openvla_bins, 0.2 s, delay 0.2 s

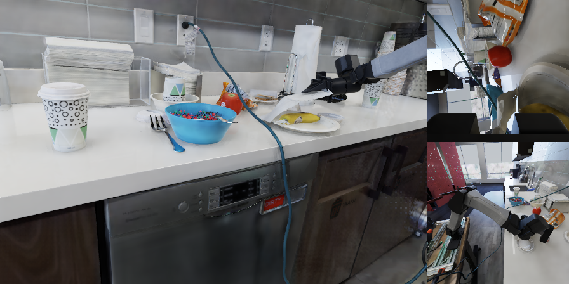R 294 -154 879, -99 15 -2, 13 94 31, 8. Camera 234, 8 -93 -35

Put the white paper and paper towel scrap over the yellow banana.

130 131 130 130 131 119 0
